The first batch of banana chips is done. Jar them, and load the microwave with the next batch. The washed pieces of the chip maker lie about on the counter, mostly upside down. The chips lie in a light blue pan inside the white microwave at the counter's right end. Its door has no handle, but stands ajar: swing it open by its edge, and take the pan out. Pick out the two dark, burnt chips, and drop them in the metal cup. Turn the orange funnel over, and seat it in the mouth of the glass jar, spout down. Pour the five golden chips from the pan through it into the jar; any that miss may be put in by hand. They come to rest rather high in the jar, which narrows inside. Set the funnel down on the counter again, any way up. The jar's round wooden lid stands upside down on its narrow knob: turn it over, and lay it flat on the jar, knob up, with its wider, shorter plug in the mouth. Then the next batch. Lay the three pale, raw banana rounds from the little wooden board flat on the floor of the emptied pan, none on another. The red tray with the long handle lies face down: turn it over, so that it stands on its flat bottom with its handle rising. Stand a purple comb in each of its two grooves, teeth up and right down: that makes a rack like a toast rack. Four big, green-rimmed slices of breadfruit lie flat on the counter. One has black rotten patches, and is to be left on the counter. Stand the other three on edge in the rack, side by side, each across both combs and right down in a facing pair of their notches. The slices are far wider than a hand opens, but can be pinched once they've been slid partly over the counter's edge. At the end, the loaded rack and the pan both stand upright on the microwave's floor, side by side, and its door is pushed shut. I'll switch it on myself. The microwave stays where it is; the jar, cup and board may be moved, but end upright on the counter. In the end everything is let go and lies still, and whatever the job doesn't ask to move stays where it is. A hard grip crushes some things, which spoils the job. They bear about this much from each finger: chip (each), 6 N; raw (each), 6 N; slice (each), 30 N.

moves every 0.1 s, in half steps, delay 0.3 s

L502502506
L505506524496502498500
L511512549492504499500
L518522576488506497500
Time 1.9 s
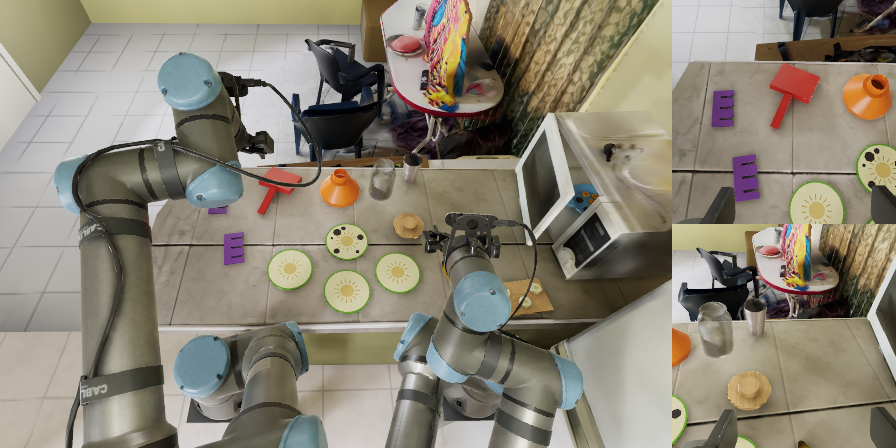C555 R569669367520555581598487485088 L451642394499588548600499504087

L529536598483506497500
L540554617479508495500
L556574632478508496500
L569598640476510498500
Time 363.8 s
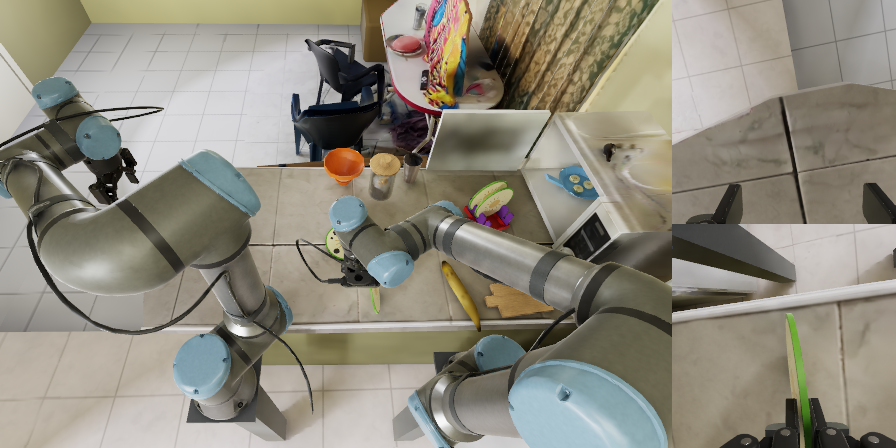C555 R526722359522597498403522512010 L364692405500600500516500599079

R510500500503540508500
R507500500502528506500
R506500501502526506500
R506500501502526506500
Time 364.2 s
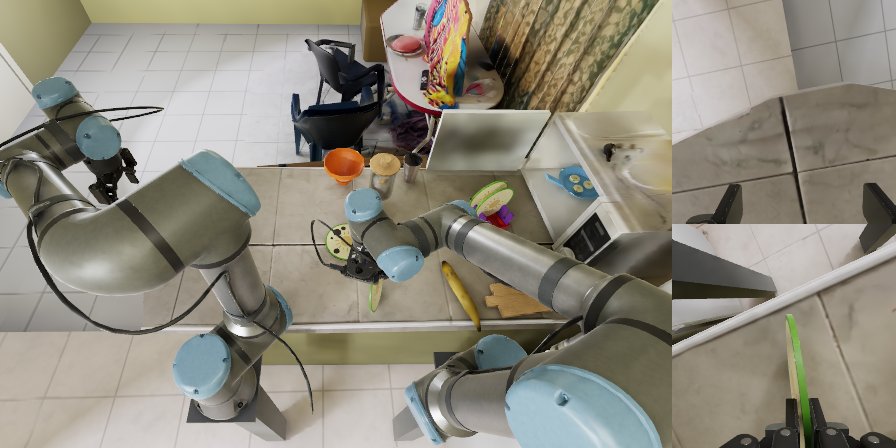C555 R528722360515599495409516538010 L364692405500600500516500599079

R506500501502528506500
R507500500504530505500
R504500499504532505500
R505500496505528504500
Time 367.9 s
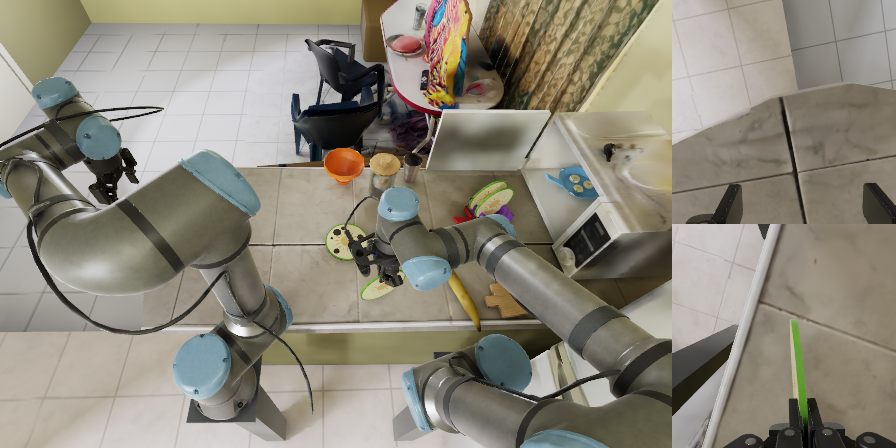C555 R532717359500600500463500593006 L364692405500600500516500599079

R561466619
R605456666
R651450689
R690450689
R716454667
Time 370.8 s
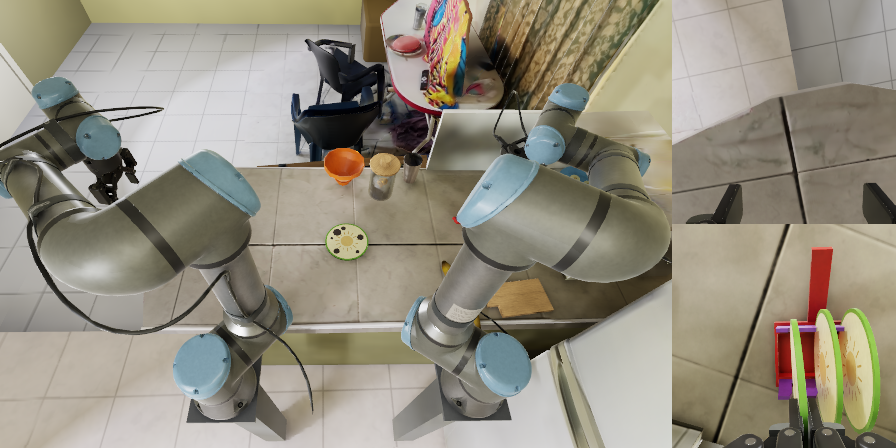C555 R631704424500600500463500593006 L364692405500600500516500599079

R494520499
R497520500
R500520500
R500518500
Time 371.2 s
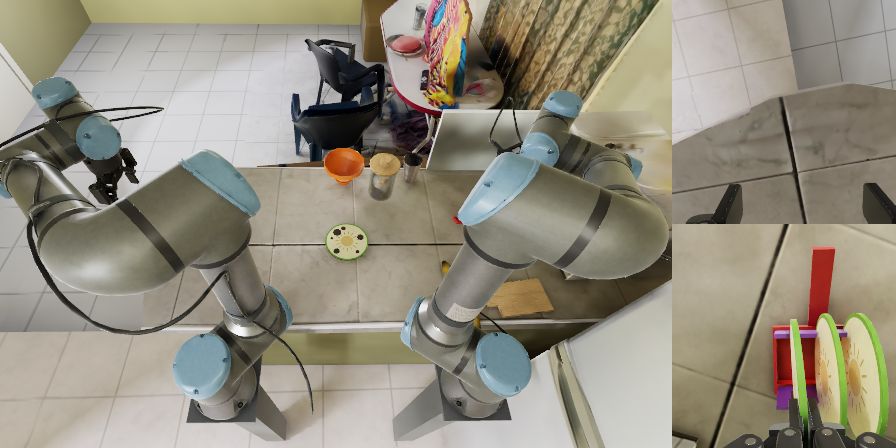C555 R630708424500600500463500593006 L364692405500600500516500599079

R500516500
R499516498
R499514498
R499514498
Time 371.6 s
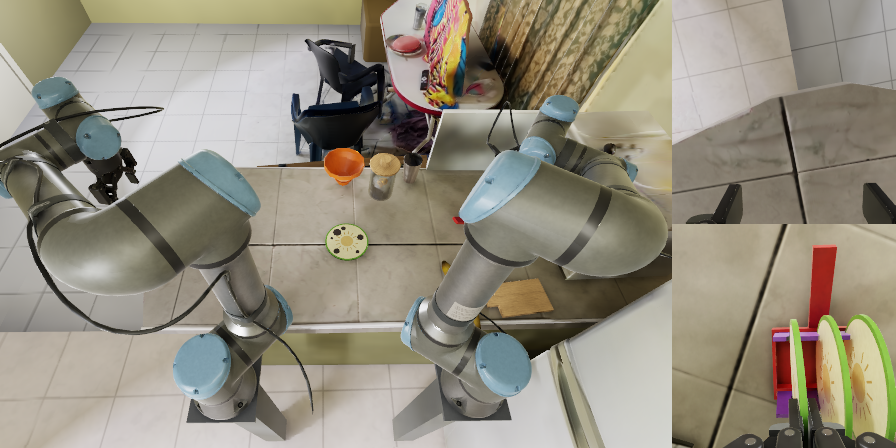C555 R629712424500600500463500593006 L364692405500600500516500599079

R500512500
R500510500
R500508500
R499508498
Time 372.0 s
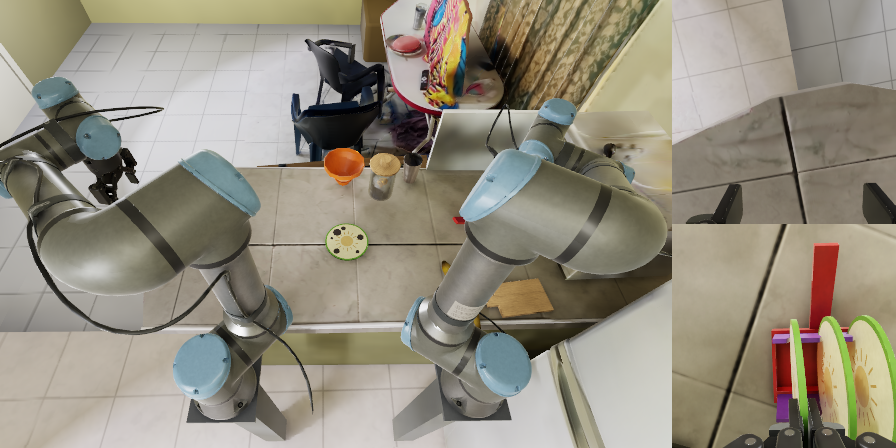C555 R629714424500600500463500593006 L364692405500600500516500599079

R499510498
R499508498
R500508500
R500508500
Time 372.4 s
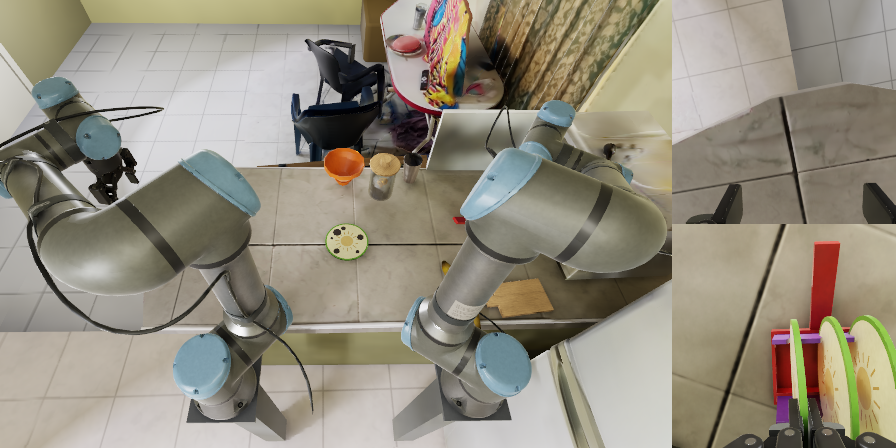C555 R629715424500600500463500593006 L364692405500600500516500599079

R499508498
R499508498
R499508498
R500508500
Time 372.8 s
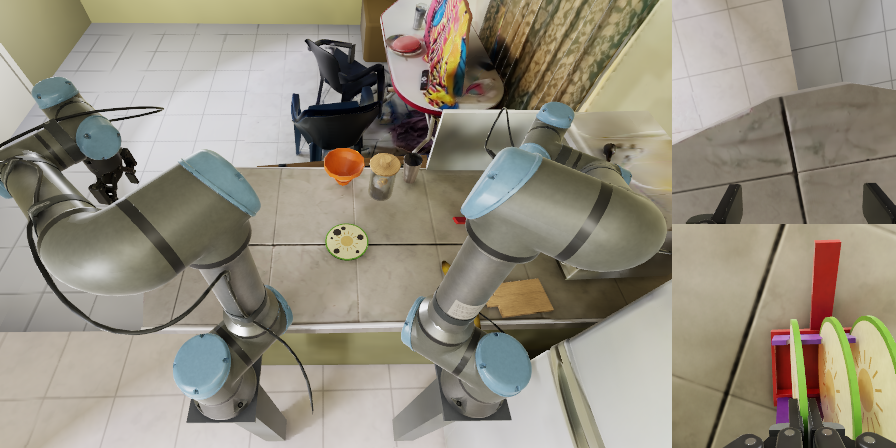C555 R629716424500600500463500593006 L364692405500600500516500599079

R499508498
R500508500
R499506498
hold
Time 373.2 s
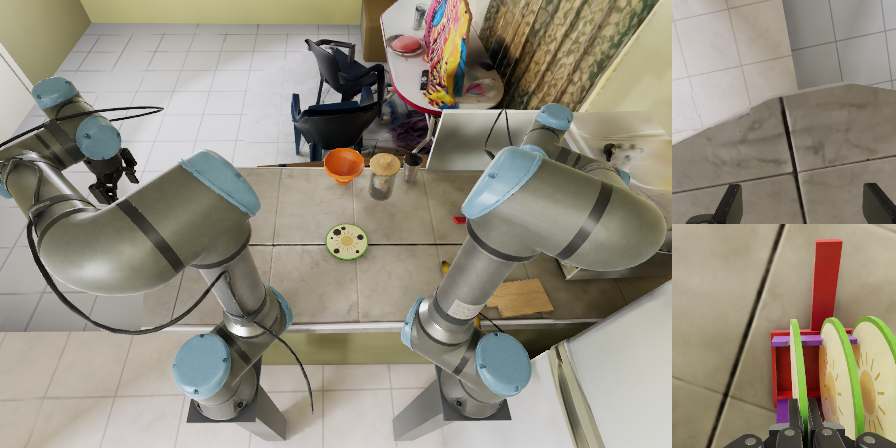C555 R629717424500600500463500593006 L364692405500600500516500599079

hold
hold
R500500500500502500523
R500500500500502500523
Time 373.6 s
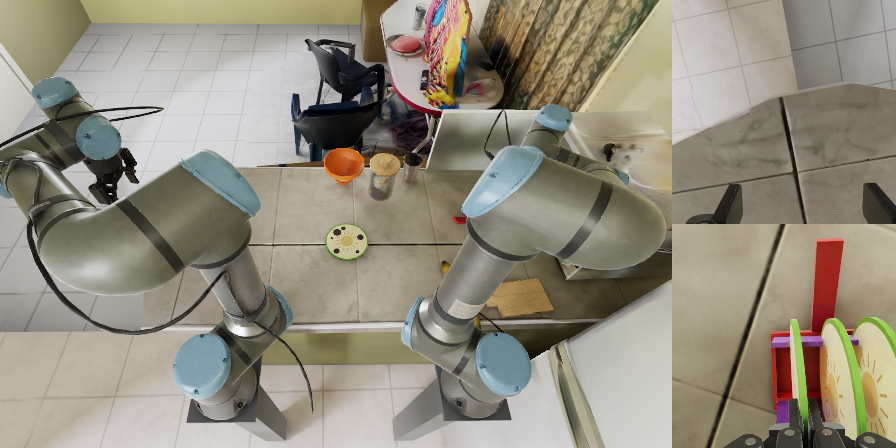C555 R629718424500600500463500593006 L364692405500600500516500599079

R500488500500500500522
R500476500500500500510
R500464500
R500464500
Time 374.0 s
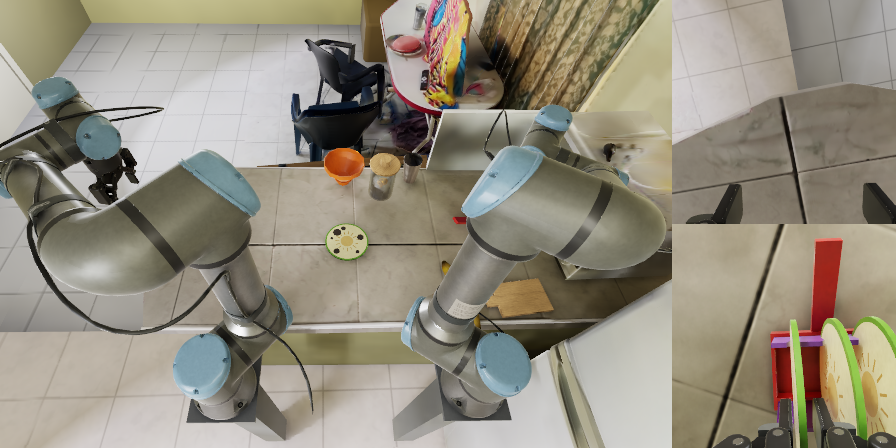C555 R629718424500600500464500593023 L364692405500600500516500599079

R501464502
R501466502
R501470502
R500482500
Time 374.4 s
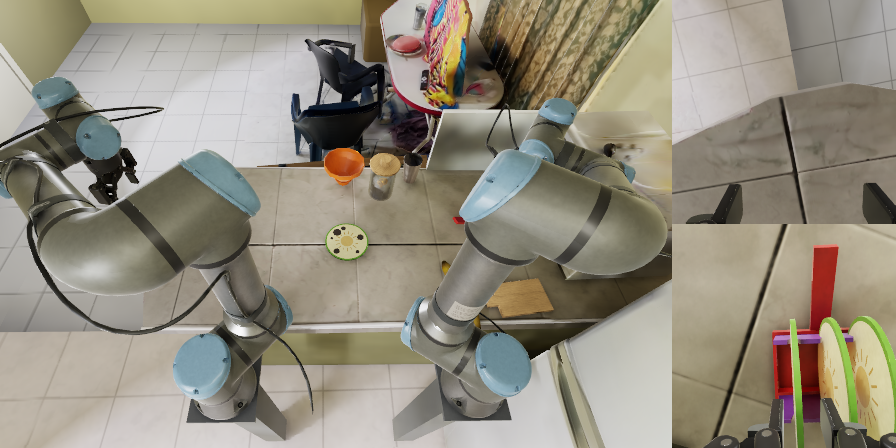C555 R629712423500600500463500593028 L364692405500600500516500599079

R500492500
hold
hold
hold
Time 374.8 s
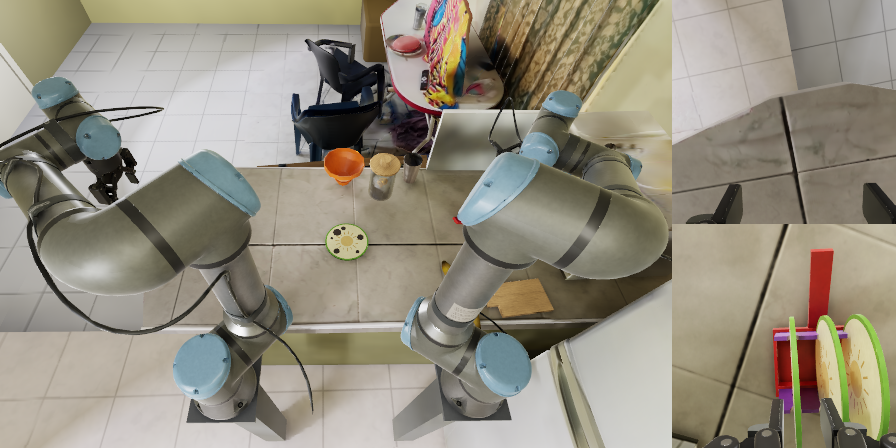C555 R629708424500600500463500593028 L364692405500600500516500599079

hold
R500500500500456500500
R500500500500414500500
R501500502500384500500
R500500500500386500500
R502500499500384500500
R502500499500384500500
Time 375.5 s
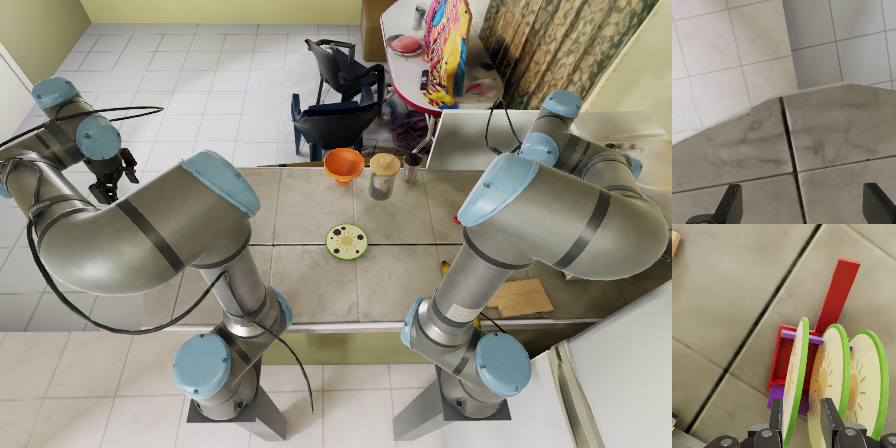C555 R629708424500600500435500576028 L364692405500600500516500599079

R502500499500384500500
R500502500500386500500
R500502500500386500500
R500502500500386500500
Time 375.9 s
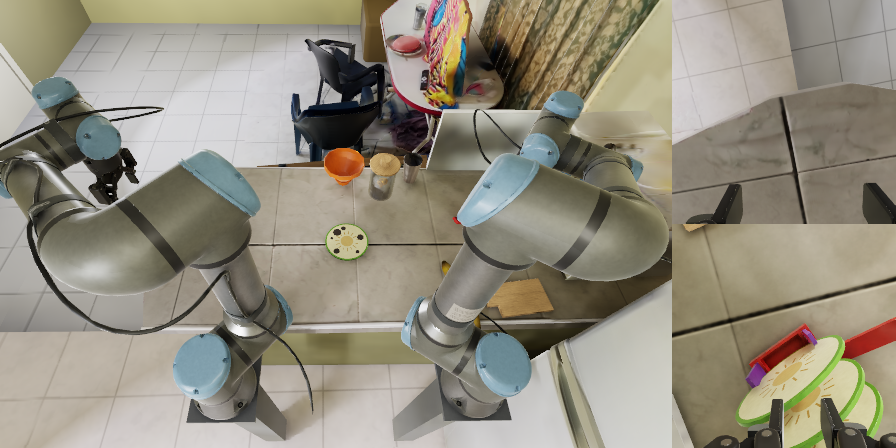C555 R629708424500600500401500512028 L364692405500600500516500599079

R502502499500384500500
R502502499500384500500
R503500500500384500500
R501500502500386500500
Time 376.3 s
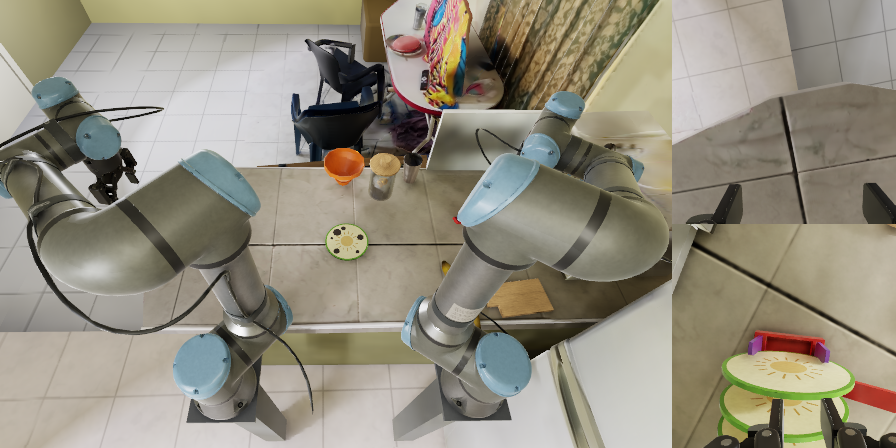C555 R629708424500600500419500442028 L364692405500600500516500599079

R503500500500386500500
R502502499498386501500
R502502499498426501500
R500504500500470500500
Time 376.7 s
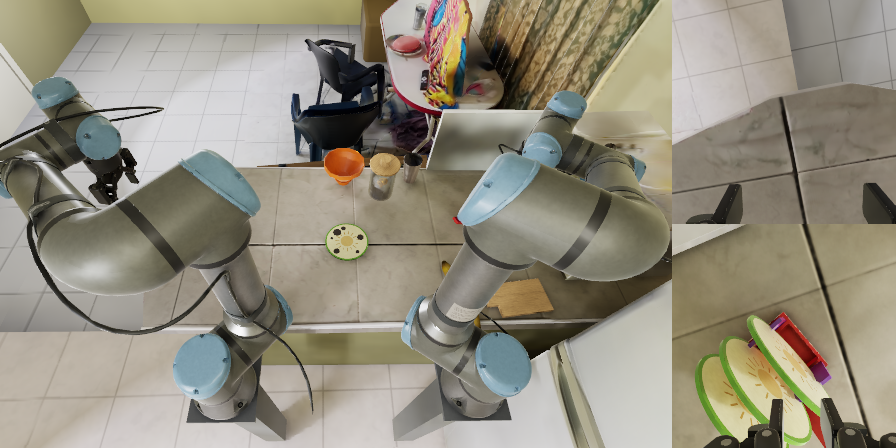C555 R629708424501600500480500402028 L364692405500600500516500599079

hold
hold
hold
hold
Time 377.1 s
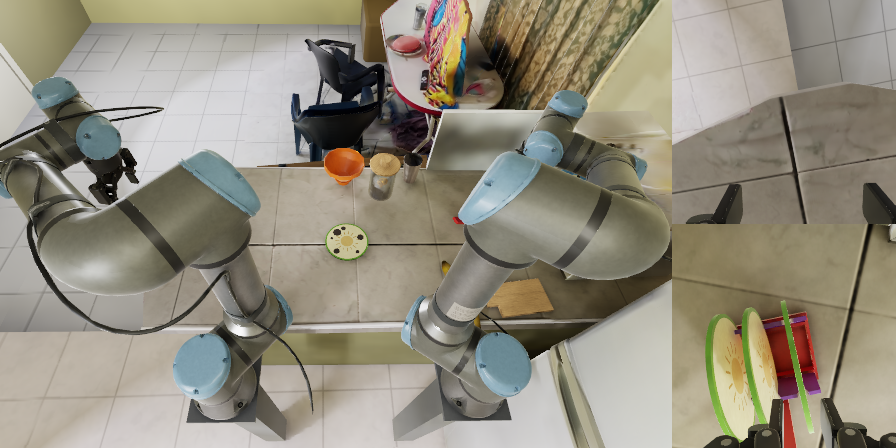C555 R629708423500600500520500402028 L364692405500600500516500599079

R489500498498492497500
R459498495493472487500
R421492490487444472500
R391484485482422458500
R378472482481410450500
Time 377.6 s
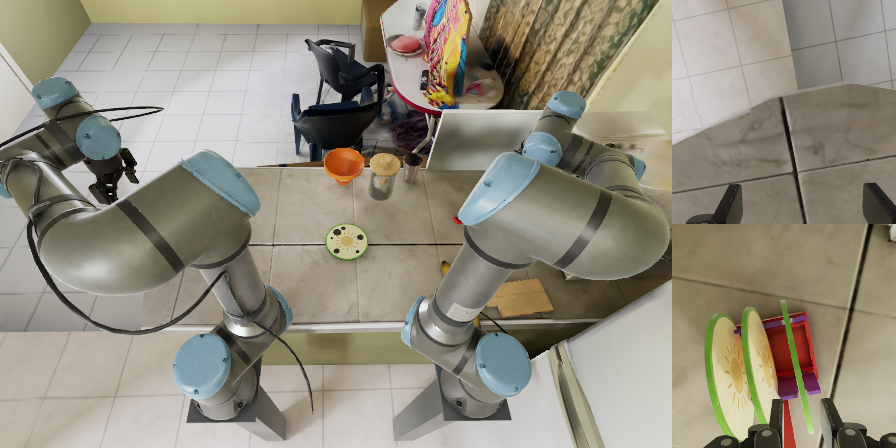C555 R628708423502600499523499403028 L364692405500600500516500599079

R379462479481408447500
R390456478484416450500
R410458481488432459500
R442470488493456473500
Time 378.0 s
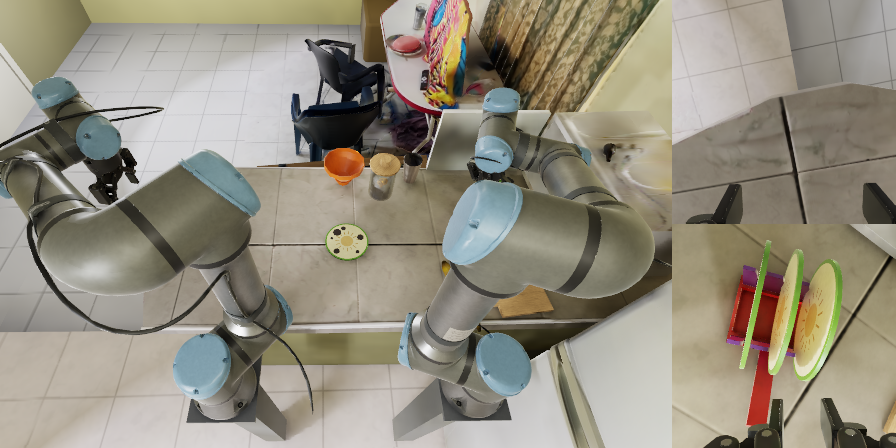C555 R609704420529596496563478425028 L364692405500600500516500599079

R474484494498480487500
R493496497499494496500
hold
hold
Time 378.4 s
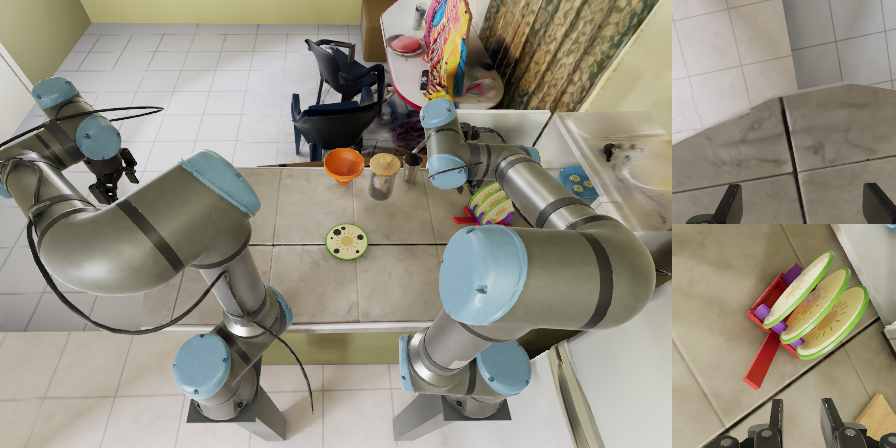C555 R594698417551586506579457456028 L364692405500600500516500599079

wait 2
R500504503
R503514510499494496500
R504530519497486492500
R506546525495478486500
R505560531494474482500
R505568531492470476500
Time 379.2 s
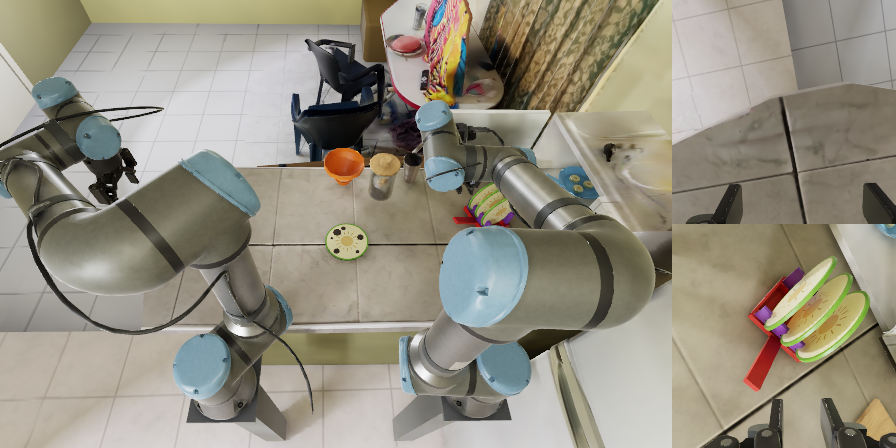C555 R594699418553585507579455459028 L364692405500600500516500599079

R504574529491468474500
R502574520489466471500
R501574512488466469500
R498570501487466468500
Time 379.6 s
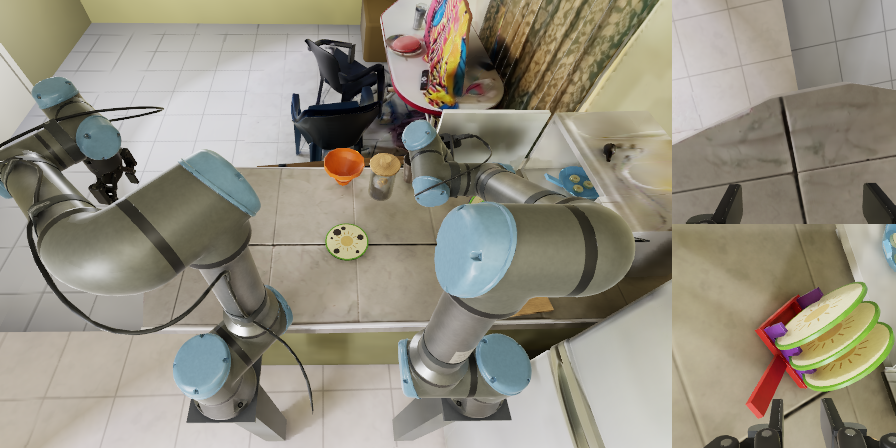C555 R595709424561578514578444474028 L364692405500600500516500599079

R498566494485468469500
R498558484485470469500
R498550477486474471500
R497540472487478472500
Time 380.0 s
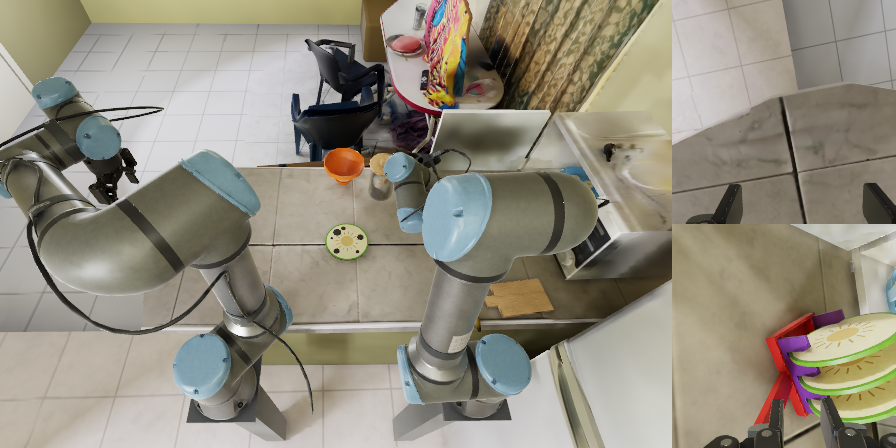C555 R595722426571566523569428495028 L364692405500600500516500599079

R498532470490482475500
R499524471490486480500
R500516476491490484500
R499510486495494489500
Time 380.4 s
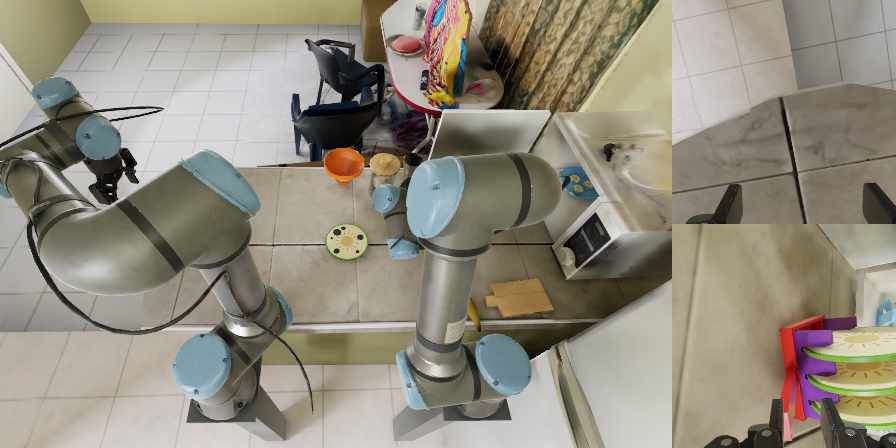C555 R595730422578555530554417511028 L364692405500600500516500599079

R500506493496496495500
hold
hold
hold
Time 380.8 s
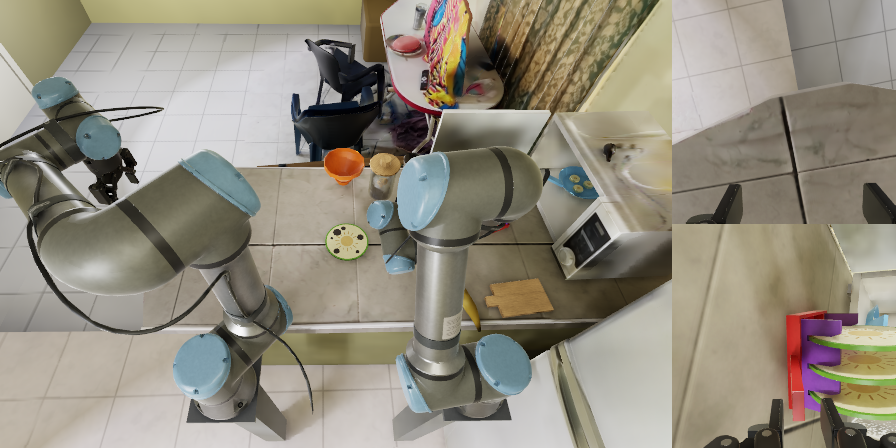C555 R595733418581549533545413518028 L364692405500600500516500599079

hold
R508504504
R514506505
R517510507
R514510505
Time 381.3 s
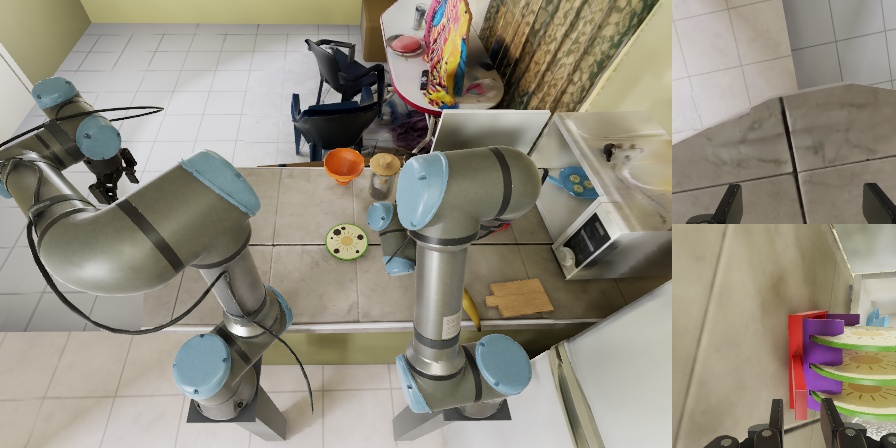C555 R595733418581549533545413519028 L364692405500600500516500599079

R514510505
R511508505
R511508505
R509508506
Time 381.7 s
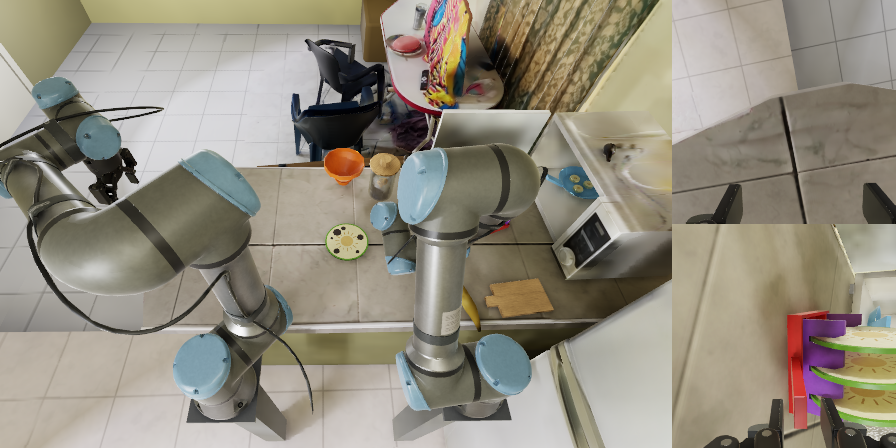C555 R597734419581549533545413519028 L364692405500600500516500599079

R511506505
R508506504
R507506503
R506506501
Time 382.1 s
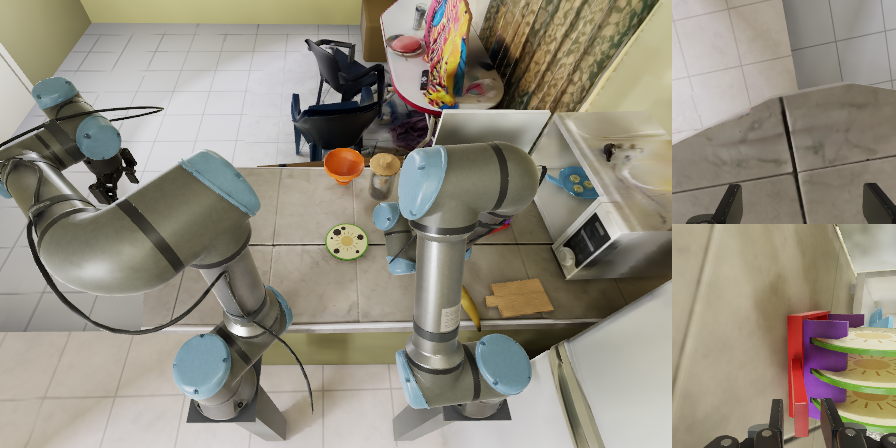C555 R599735420581549533545413519028 L364692405500600500516500599079

R507504503
R505504504
R504504502
R504504502
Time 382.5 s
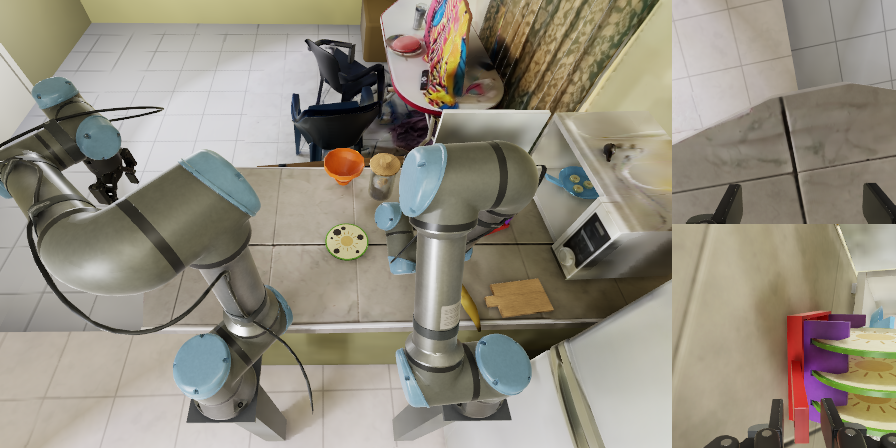C555 R600736420581549533545413519028 L364692405500600500516500599079

R506504501
R506506501
R504504502
R504504502
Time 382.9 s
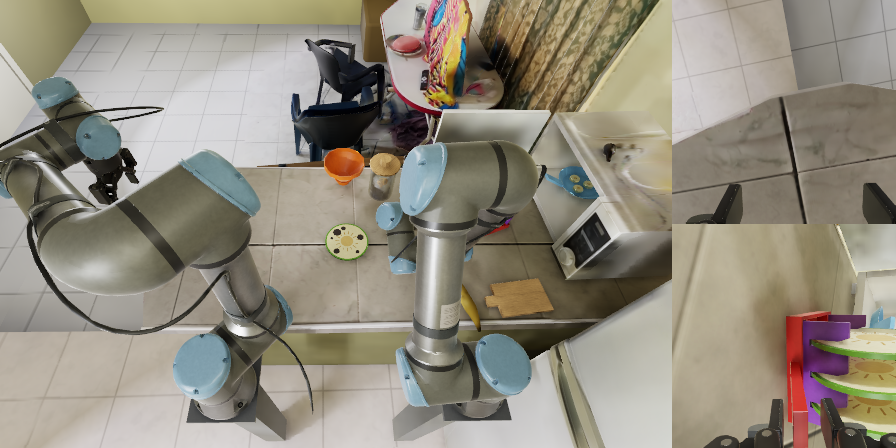C555 R601736421581549533545413519028 L364692405500600500516500599079

R504504502
R506506501
R505506504
R504504502
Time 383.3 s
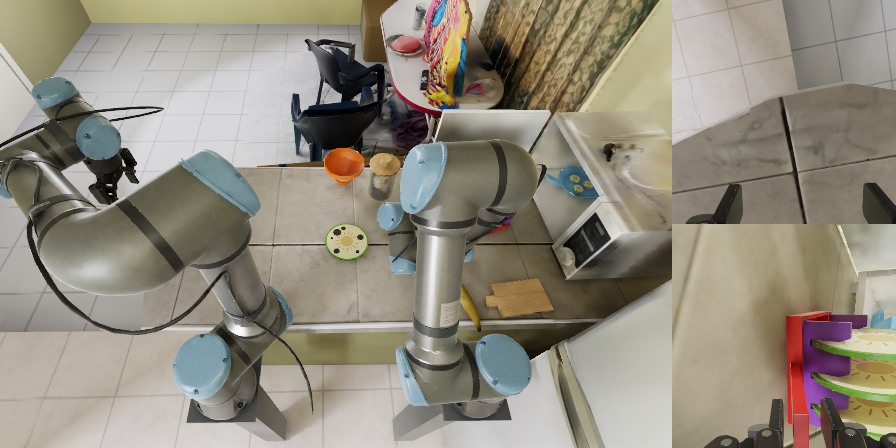C555 R602737421581549533545413519028 L364692405500600500516500599079

hold
hold
hold
hold
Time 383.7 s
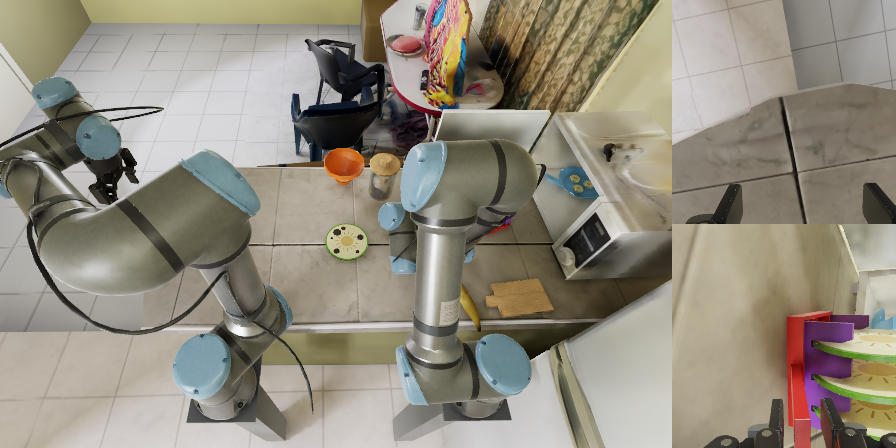C555 R603737421581549533545413519028 L364692405500600500516500599079

R500500500500500500472
R500500500500500500472
R500500500500500500473
R500500500500500500488
R500500500500500500490
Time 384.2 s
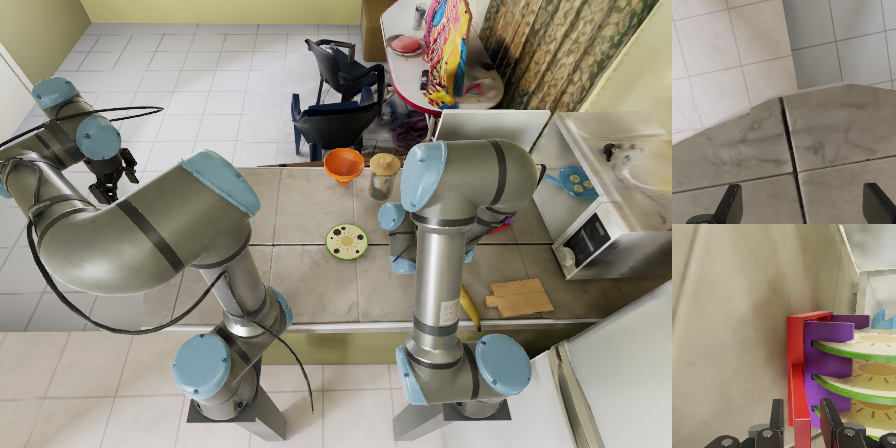C555 R603737421581549533545413519020 L364692405500600500516500599079

R500500500500500500490
R500488500502500499490
R500476500
R500464500502500496490
R500462500
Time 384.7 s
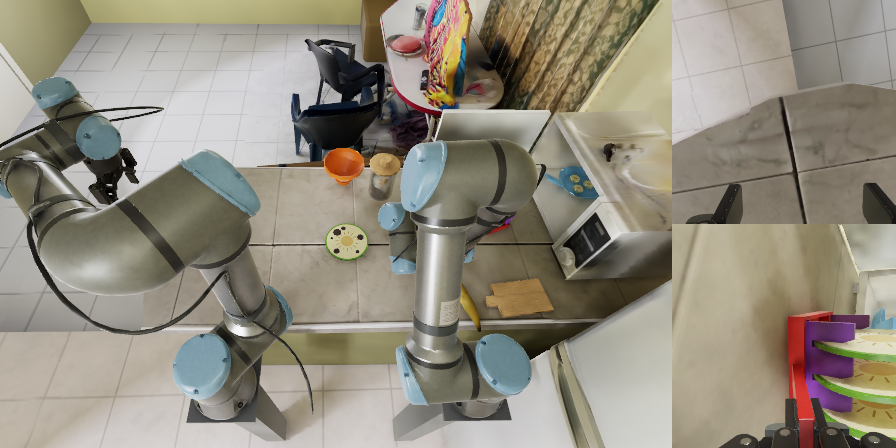C555 R603737421581549533545413519010 L364692405500600500516500599079

R500464500503500493490
R500464500
R498464501
R500462503502500496490
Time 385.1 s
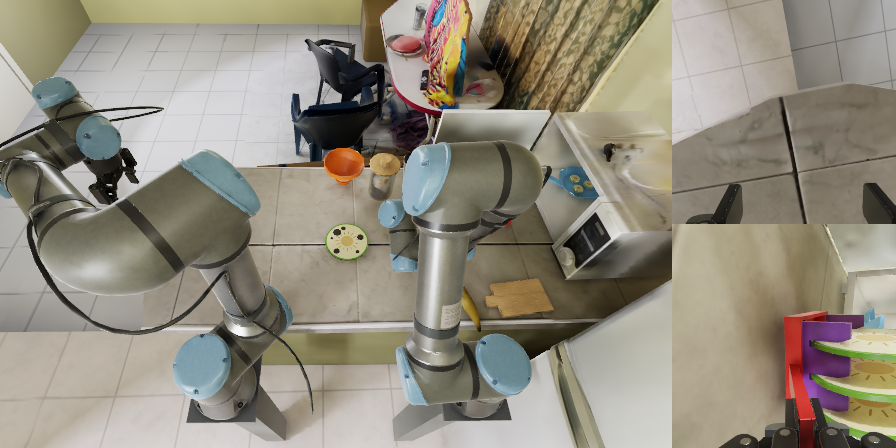C555 R603732421582547533543412518010 L364692405500600500516500599079

R498474501
R498486501
R498494501
hold
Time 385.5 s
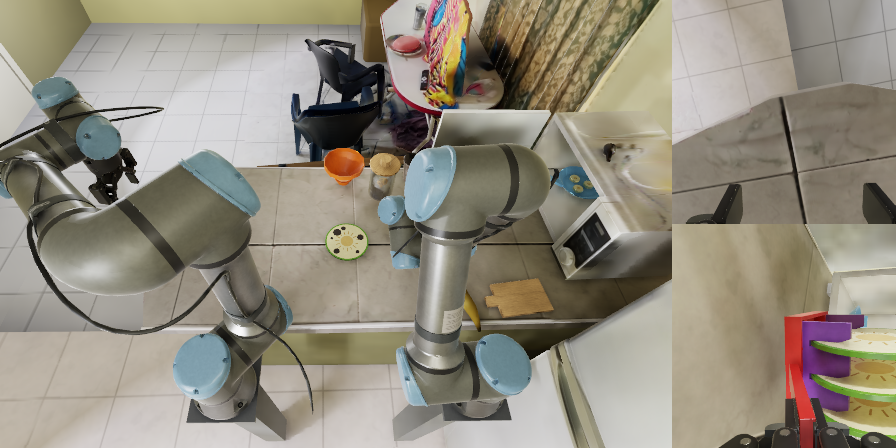C555 R603727421583545534541411518010 L364692405500600500516500599079

hold
hold
hold
hold
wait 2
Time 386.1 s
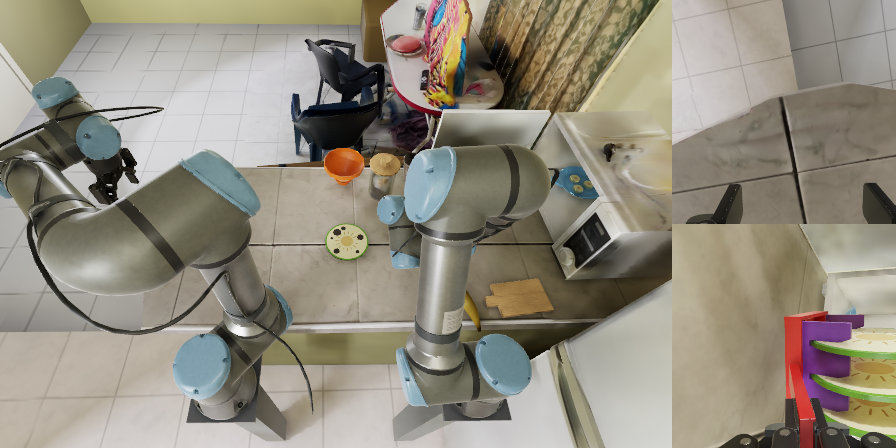C555 R603725421583544534540410517010 L364692405500600500516500599079

R522500506501504502490
R583502519501514502490
R665504527500528503490
R732506520497540502490
R755504501498542504490
R732504483500538503490
R661504478498524501490
